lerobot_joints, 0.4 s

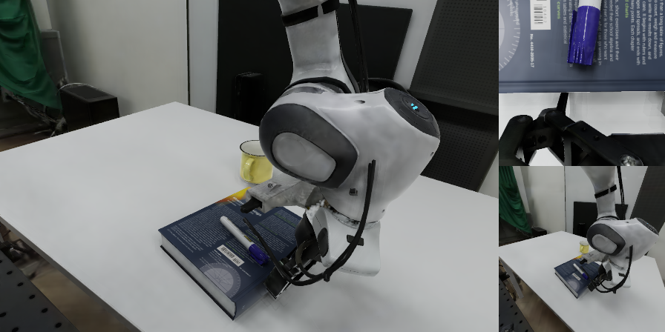R joints -11 42 -13 -125 60 148 24, 438 -191 14, 7 30 -95, 98 -20 1, 84. Camera 75 -318 429, 75 46 -48, 56 -83 7
{"j1.pos": -11.3, "j2.pos": 42.2, "j3.pos": -13.5, "j4.pos": -124.7, "j5.pos": 59.7, "j6.pos": 148.5, "j7.pos": 23.6, "grip.pos": 100}

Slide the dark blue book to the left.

{"j1.pos": -7.2, "j2.pos": 41.0, "j3.pos": -11.5, "j4.pos": -125.9, "j5.pos": 58.7, "j6.pos": 149.4, "j7.pos": 25.5, "grip.pos": 100}
